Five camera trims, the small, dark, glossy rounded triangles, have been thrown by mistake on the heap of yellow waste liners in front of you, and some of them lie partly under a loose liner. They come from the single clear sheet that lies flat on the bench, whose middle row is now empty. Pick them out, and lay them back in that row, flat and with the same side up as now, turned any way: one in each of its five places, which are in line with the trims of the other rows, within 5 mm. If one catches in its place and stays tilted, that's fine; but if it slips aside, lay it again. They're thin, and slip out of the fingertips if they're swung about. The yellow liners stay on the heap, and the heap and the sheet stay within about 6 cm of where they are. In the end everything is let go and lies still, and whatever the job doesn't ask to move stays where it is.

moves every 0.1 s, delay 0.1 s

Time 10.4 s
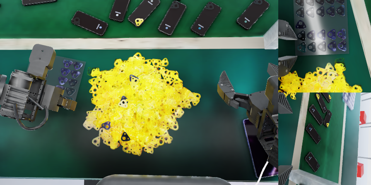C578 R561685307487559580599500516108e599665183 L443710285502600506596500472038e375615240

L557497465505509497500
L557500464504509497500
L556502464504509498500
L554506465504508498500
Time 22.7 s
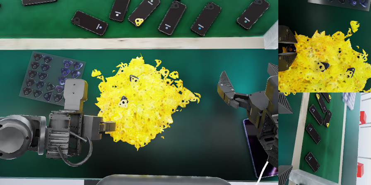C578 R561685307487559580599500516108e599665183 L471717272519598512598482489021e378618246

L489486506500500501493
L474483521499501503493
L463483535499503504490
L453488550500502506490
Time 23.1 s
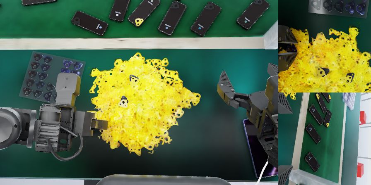C578 R561685307487559580599500516108e599665183 L466713272517598508598484487021e376616243

L451491551499503507504
L449495550498503508500
L449498550498503508490
L451504547498503507490
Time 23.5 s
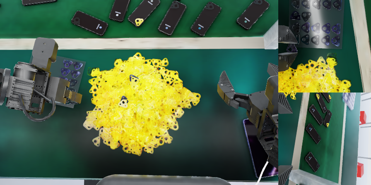C578 R561685307487559580599500516108e599665183 L447710290508600503598493482021e376611244

L453507544498502506504
L467511530499501504500
L481514518500500502490
L493510505
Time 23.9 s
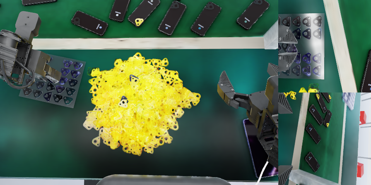C578 R561685307487559580599500516108e599665183 L429713307500600500598500478021e381608253

L496504501500500501504
hold
L499501500500500500490
hold
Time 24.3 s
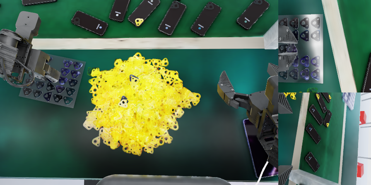C578 R561685307487559580599500516108e599665183 L428715307500600500598500478021e382608254

L499501500500500500504
hold
L500500500500500500490
hold
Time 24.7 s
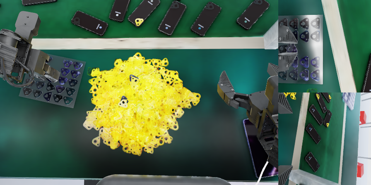C578 R561685307487559580599500516108e599665183 L428715307500600500598500478021e382608254

L500501500500500500504
L500502501
L500503501500500500490
L500502502
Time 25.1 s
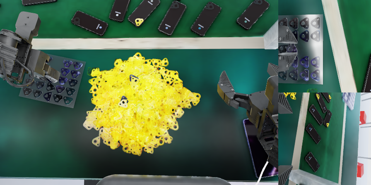C578 R561685307487559580599500516108e599665183 L428716307500600500598500478021e382608254

L500502501500500500504
L500503501
L500503501500499500490
hold
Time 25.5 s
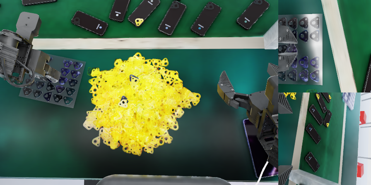C578 R561685307487559580599500516108e599665183 L428717308500600500598500478021e382609255

L500500501500500500504
hold
L500500500500500500490
L500499500500500500518
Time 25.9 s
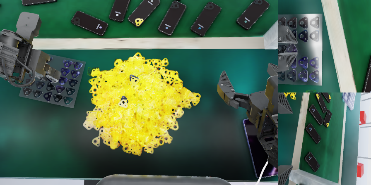C578 R561685307487559580599500516108e599665183 L428717308500600500598500478021e382609255

L500498500500500500518
L506492500500501500514
L512486500500502500506
L532483501500509499500
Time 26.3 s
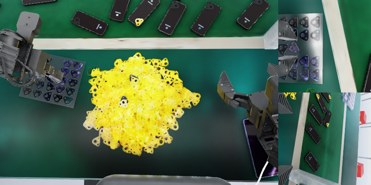C578 R561685307487559580599500516108e599665183 L429715307500600499598500478037e383608256

L548483502500514499500
L557485501500519499500
L555489500499521499500
L555492500499523498500
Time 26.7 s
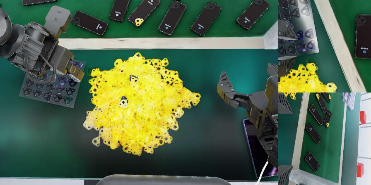C578 R561685307487559580599500516108e599665183 L448709307501600498591498458038e391605265

L553494501499523499500
L554496500499522499500
L556498500499522498500
L556502500498519499500
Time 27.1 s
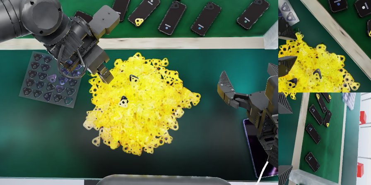C578 R561685307487559580599500516108e599665183 L470707307502600496572496431038e408603278

L556504500499517499500
L540509500500511499500
L524513499499505499500
L509510500
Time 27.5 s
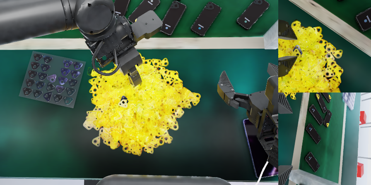C578 R561685307487559580599500516108e599665183 L489710307502600494556494418038e424605285

L504503500
hold
hold
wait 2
L500501501501500500467
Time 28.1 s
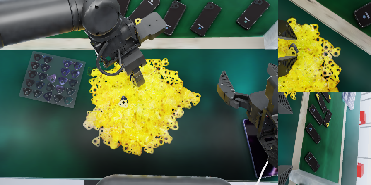C578 R561685307487559580599500516108e599665183 L490711307503600494556493417038e426606286

L499502501501500499467
L498502501500500499476
L498502500500500499493
L499502501
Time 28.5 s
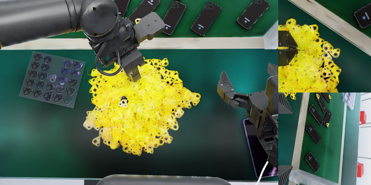C578 R561685307487559580599500516108e599665183 L490712307504600494556493417004e425607286

L498502501
hold
L499502501501500499500
L498502501
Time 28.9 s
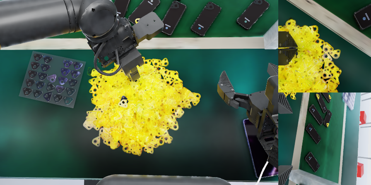C578 R561685307487559580599500516108e599665183 L490713308504600495556494417002e424607286

L498502500500500498500
L499502501
L499502500
L499502500
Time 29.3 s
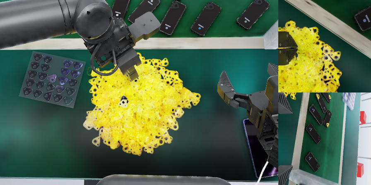C578 R561685307487559580599500516108e599665183 L489713309506600495555493417002e422608285

L499502501500500499500
L500502500
L500503500
L501503499
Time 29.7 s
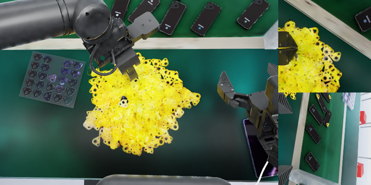C578 R561685307487559580599500516108e599665183 L489714309507600495555492417002e422608285

L500503500
L500503500
L500503500
L500500500
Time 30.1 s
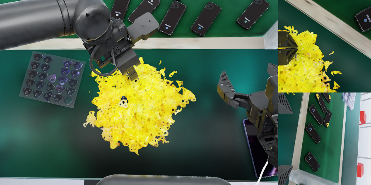C578 R561685307487559580599500516108e599665183 L489715309507600495555492417002e422609285

hold
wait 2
L501498498500500500540
L502496496500500500540
L505498492500500500537
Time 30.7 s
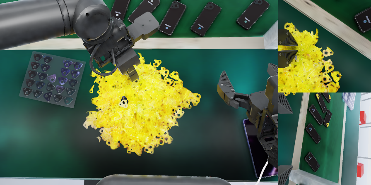C578 R561685307487559580599500516108e599665183 L489714309507600496556493417019e422608285

L505501491500500500519
L503503494500500500509
L502504495
L501504497
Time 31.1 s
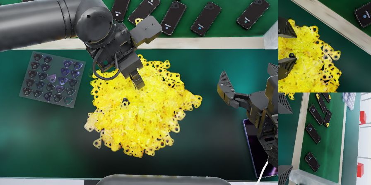C578 R561685307487559580599500516108e599665183 L490714307507600496556493417046e422609285

L501504497
L500503497
L500503498
L500502498
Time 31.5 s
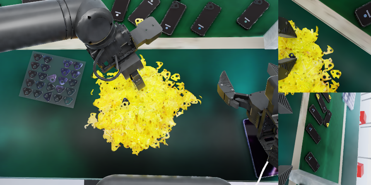C578 R561685307487559580599500516108e599665183 L490715306507600496556493417047e422609285

L500502498
L500502497
L500502497
L500502498
L500501498
L500498498
L500494498
L502488494497501501500
L505484493495501501500
L509487494495500501500
L510493493496500501500
